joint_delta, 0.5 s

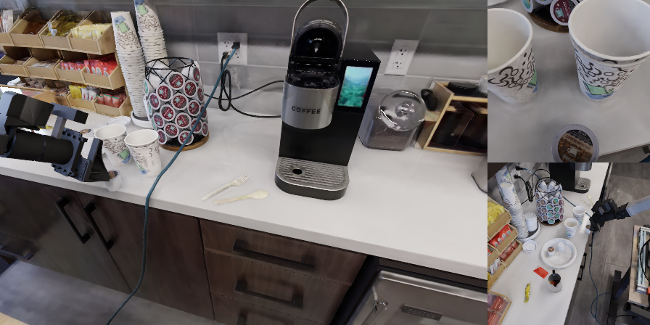R joints -10 95 50 5 0 0, 410 -71 69, 75 -12 -65, -16 -99 0, 74. Camera 70 -580 453, 77 24 -59, 30 -95 0

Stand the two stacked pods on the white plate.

R498573549532504503501
